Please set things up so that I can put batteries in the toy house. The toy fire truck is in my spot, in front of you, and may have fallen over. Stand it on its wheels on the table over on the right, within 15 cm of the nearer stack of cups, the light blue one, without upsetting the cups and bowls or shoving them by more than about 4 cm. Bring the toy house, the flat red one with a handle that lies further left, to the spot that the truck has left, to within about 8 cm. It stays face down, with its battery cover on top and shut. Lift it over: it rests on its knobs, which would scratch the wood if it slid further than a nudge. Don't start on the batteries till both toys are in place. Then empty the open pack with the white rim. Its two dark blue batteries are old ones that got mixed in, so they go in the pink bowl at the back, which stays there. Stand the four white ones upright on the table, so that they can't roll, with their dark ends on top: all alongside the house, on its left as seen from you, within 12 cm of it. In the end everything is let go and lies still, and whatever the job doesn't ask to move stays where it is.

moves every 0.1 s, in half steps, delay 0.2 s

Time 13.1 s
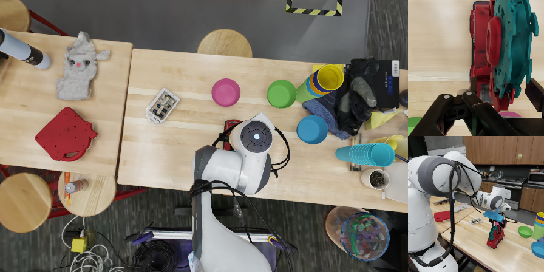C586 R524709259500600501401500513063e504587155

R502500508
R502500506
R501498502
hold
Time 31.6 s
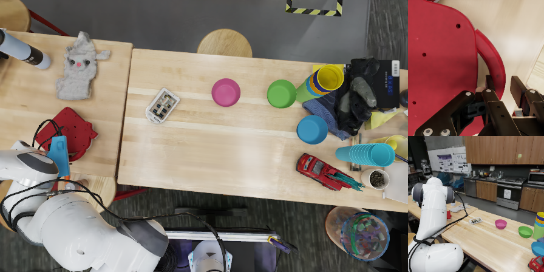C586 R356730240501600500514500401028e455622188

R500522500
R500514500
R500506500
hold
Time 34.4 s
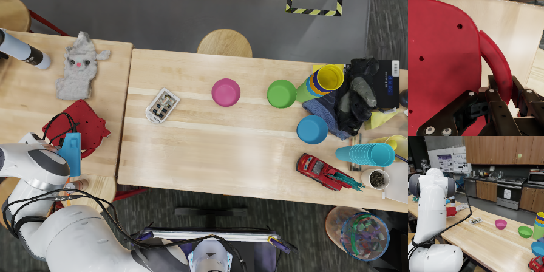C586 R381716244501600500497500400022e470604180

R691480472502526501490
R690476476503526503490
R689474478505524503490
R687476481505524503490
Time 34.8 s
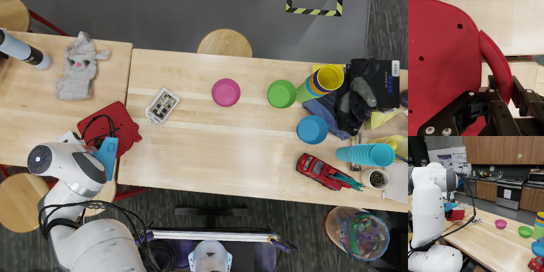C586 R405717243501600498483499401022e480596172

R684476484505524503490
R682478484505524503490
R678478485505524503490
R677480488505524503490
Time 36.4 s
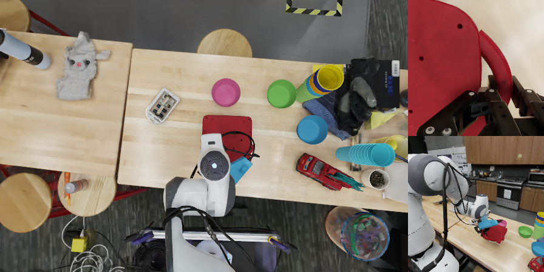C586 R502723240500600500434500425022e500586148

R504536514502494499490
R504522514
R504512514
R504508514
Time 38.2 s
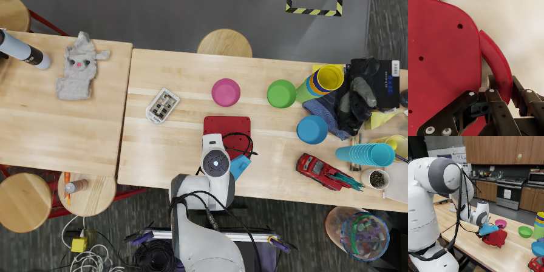C586 R503734242500600500436500423022e501588159

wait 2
R499500498500500500514
R499500498500500500506
R499500498500500500506
hold
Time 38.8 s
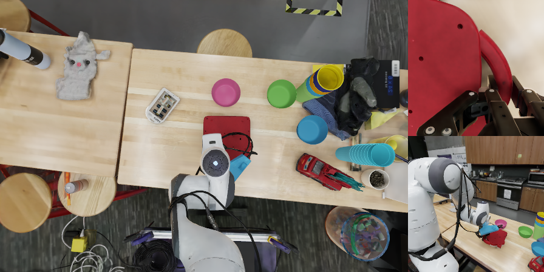C586 R503734242500600501436500423030e501588159

R501502496
R501502496
R501502496
R501502496
R501502496
R501502496
R501502496
R500490494
R498478494
R498446494
R498412494
R474400526493476504500
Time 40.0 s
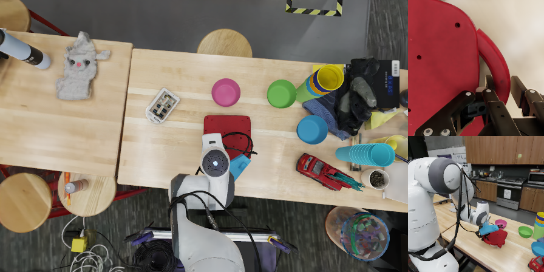C586 R503734242500600501436501423027e501588159

R447398558490452509500
R416426595486428516500
R393458620483414521500
R383488635480406526500
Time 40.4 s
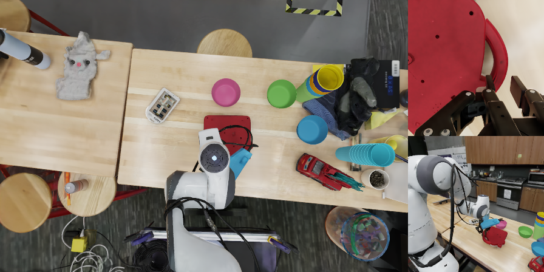C586 R501722246499600499447499415027e500587154

R379508644479402530500
R379518650480400534500
R379518652483400536500
R378514655486400539500
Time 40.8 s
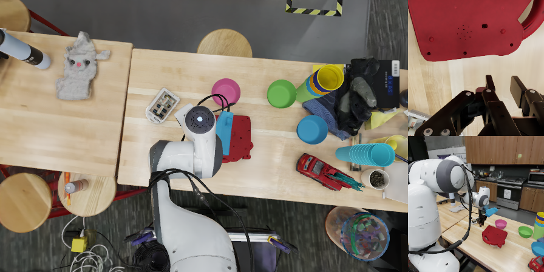C586 R486716262493599490492490401027e499591167

R376508655487400543500
R382504648489408544500
R389502642492414546500
R405512625492426541500
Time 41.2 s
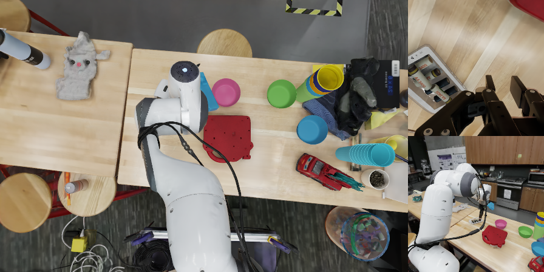C586 R469717284485596477549487414027e498606191

R419522609496438538500
R443538580497456528500
R461550554496472518500
R475544530497484511500
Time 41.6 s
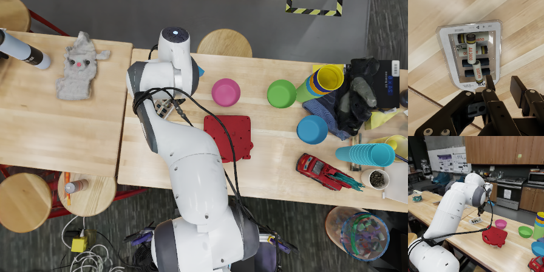C586 R458720299477592470576498435027e498623206

R479532516495490505500
R481514505497494503500
R482500501497494503500
R481492499499494502500
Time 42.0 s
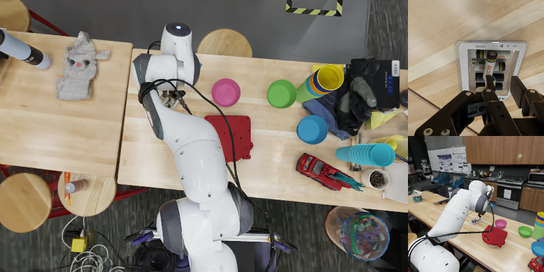C586 R457727303475591468579500438027e497632212

R482492496498494501500
R482494496
R484494494
R484496496
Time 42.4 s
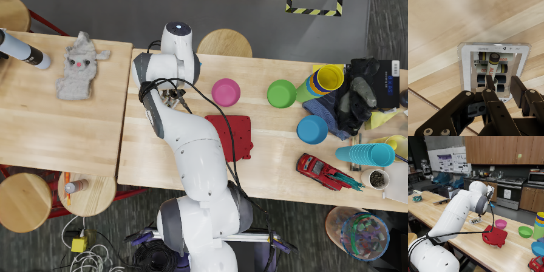C586 R456727304474591468579501439027e497633212

R489500499
R494502500
hold
hold
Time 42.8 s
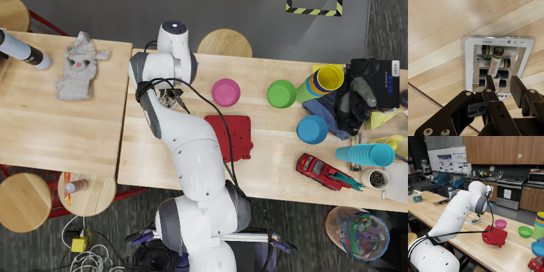C586 R454726303475591467580500440027e496634212

R504500501
R504498501
hold
hold
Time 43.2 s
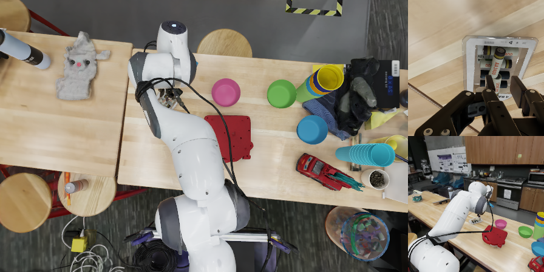C586 R454726303475591466580500440027e496635213

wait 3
R501510498500504500500
R497520497500508500500
R495536495498512501500
R490552494501516502500
R489556497501516502500
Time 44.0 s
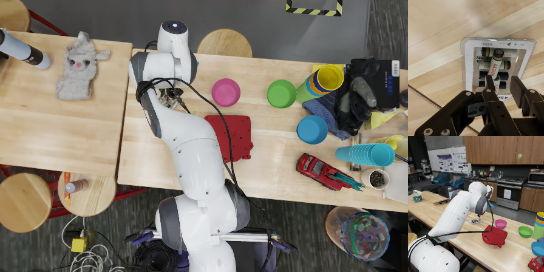C586 R455727303475591466580499440027e496635213

R487552497501514502500
R487538499501512502500
R488526501503510503500
R488516503503510503500
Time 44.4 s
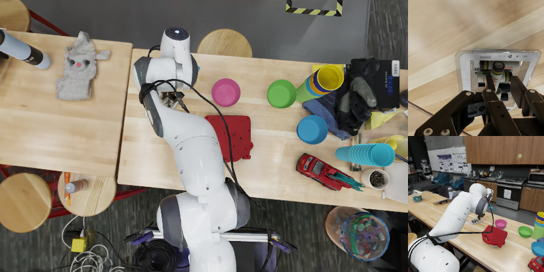C586 R455734302475591466578498438027e496637213

R488508503503508503500
R490504503503508503500
R490504503503508503500
R490504503503508503500
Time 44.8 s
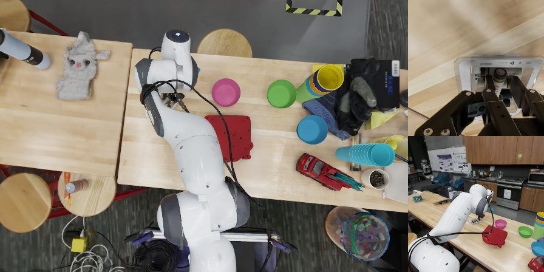C586 R455736302475591466578498437027e496638214

R490504503503508503500
R492502500501506502500
R495502497
R497502495
R498502494
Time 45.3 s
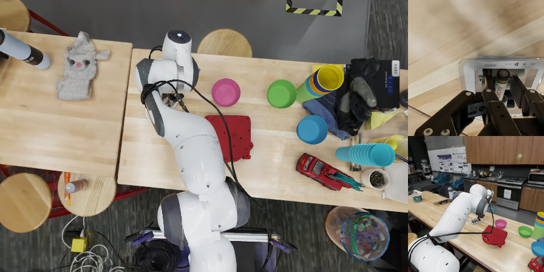C586 R454737303472590468576500435027e497637214

R499502496
hold
hold
hold
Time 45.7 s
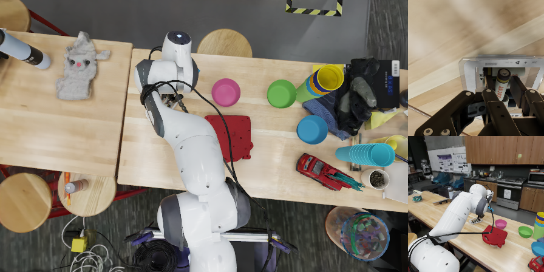C586 R453737303472590468576500435027e497637214

hold
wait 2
R502500499500500500473
R502500499500500500473
R502500499500500500477
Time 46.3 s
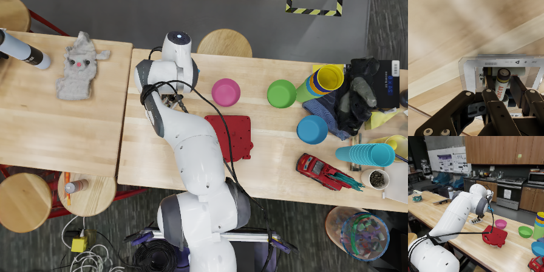C586 R453737303472590468576500435026e497637213

R502498501502500499486
R502498501502500499486
R502498501502500499486
hold
hold
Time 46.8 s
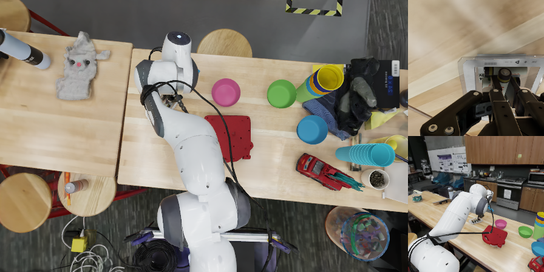C586 R453737302472590468576500435014e497637213

hold
hold
R500486500
R500474500
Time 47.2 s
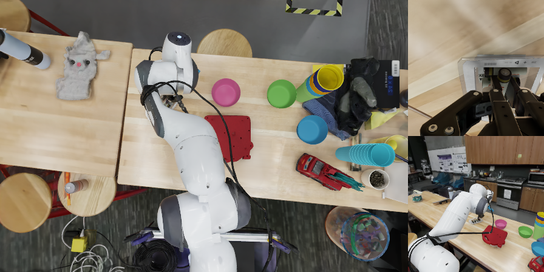C586 R453737302472591468575500434014e497636213

R500444500
R499418498501500498490
R512408484514500482490
R522406467528500466490
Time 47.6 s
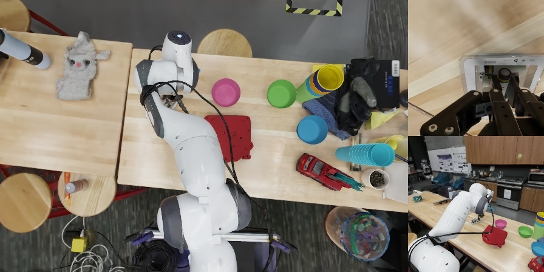C586 R454733304472591470575502434014e497632211

R533430452543502451490
R537454438553502442490
R544474426558502437490
R549486419560504436490
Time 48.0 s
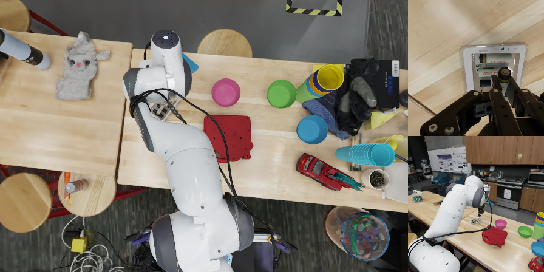C586 R457724304486598485575500434014e495621205

R551492418560504438490
R549488427563504442490
R545484434564504446490
R541480444567504447490
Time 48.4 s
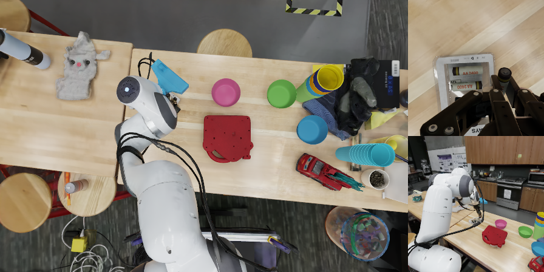C586 R464723296521597516574495433014e488604189

R537478451567502449490
R535474460569502448490
R535482468567504449490
R534488479567504449490
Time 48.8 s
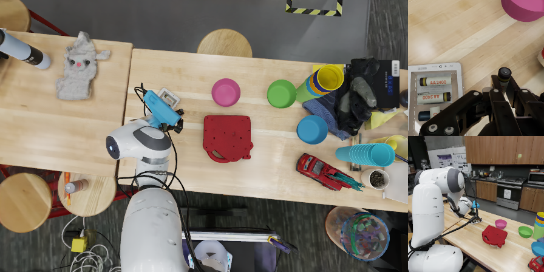C586 R472724286547577544573495432014e483599179

R520512497552504463490
R506536515539502475490
R498540530525502487490
R494534541518502491490
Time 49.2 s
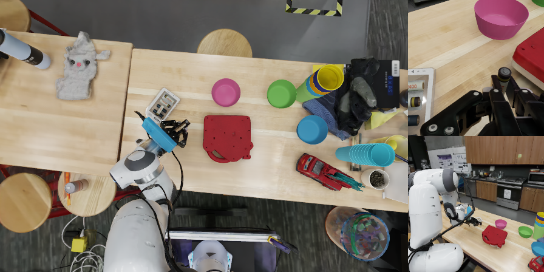C586 R478727277561552560572497430014e476599178

R490518546517502493490
R486506549515502494490
R484496548515500494490
R483496546514500496490
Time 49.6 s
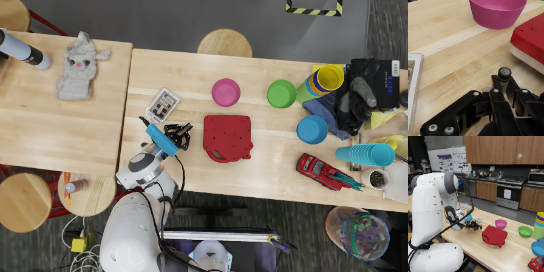C586 R479735276563548561571497430014e472604182

R482496542514500496490
R482496542512500497490
R482496540512500497490
R482496540512500497490
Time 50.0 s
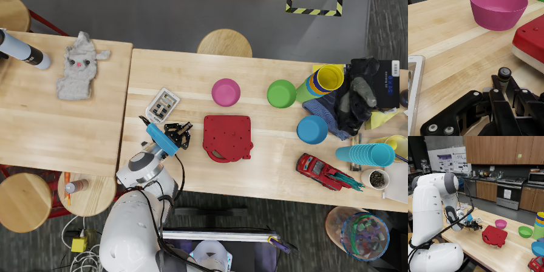C586 R479735276563547562571498430014e471605183

R482496540512500497490
R482496540512500497490
R483496536510500497490
R487496528508500498490
R489496522506500498490
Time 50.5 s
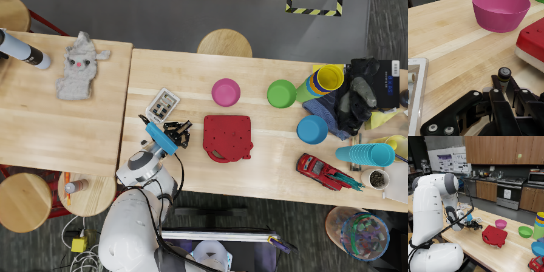C586 R478735279563545563571499430014e471606183

R491496519
R490496517
R490496517
R492496515
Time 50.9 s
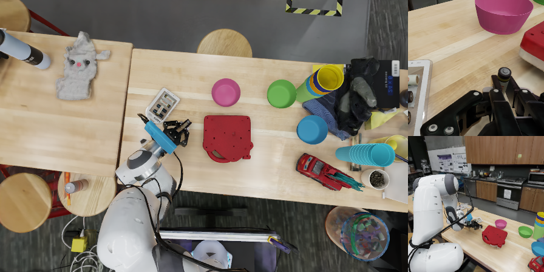C586 R478735279564544563571499430014e470607184

R494496510
R497496505
hold
hold
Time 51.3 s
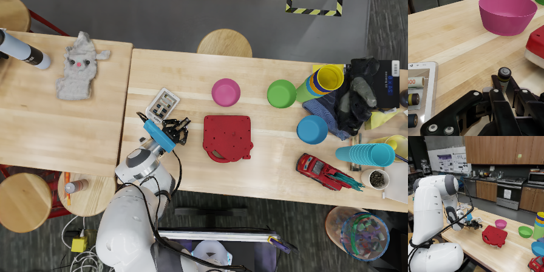C586 R477735281564543564571500430014e469608185

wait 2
R503498495
R505498488498500501490
R508500485
R509500481496500501490
R509500481
R509500481
R509500481496500501520
R509500481496500501520
R509500481496500501520
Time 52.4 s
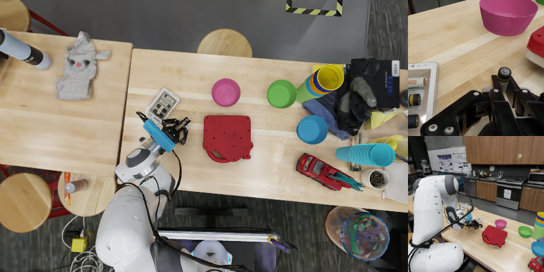C586 R477735281564543564571500430014e469608185

R504494491499500502510
R499490498
R497490503
R497494505
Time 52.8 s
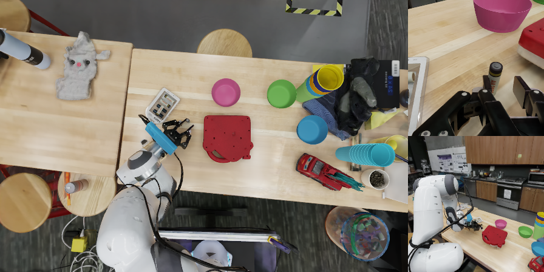C586 R479736279564543563571498429034e469607184

R499498504
R499502502
R501504502
R501504502
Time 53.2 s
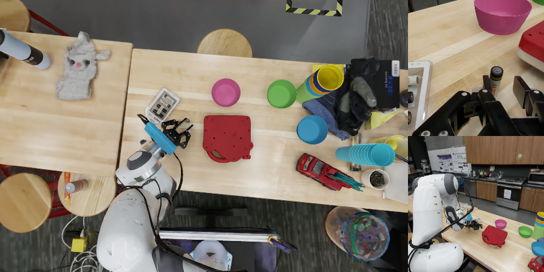C586 R478735279564544564571500429034e470606183

R492498494
R484494488
R461476463
R438460440
R403440454491496506494
R380422476482494511494
R374420523474490517500
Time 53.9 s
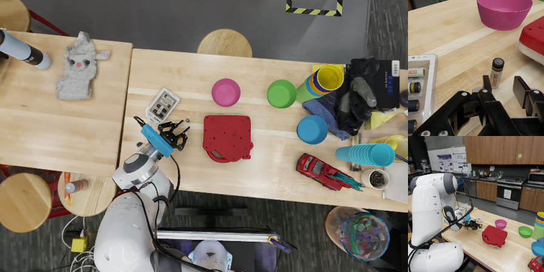C586 R473733276562546564572501430033e470604181

R375426560467486523500
R391450579467486525500
R406472583469486525500
R434512561477490516500
